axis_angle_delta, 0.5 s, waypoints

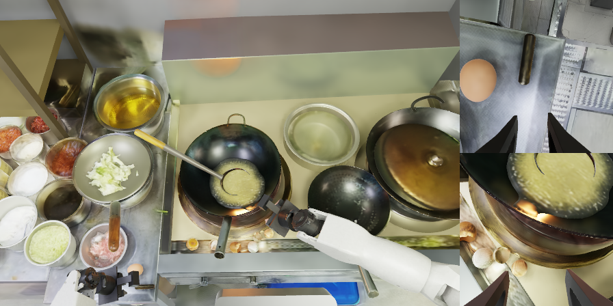R 510 -58 187, 44 40 -81, 82 -55 17, 50. L 286 436 108, 5 -27 -96, -98 -18 0, 28. Camera 73 54 1372, 50 2 -87, 0 -100 -2

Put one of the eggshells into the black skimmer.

right position: -3.7 -2.2 -12.4; rotation: -0.51 0.78 -0.37 8.7; gripper: 5.0
left position: 0.0 0.0 0.0; gripper: 2.8
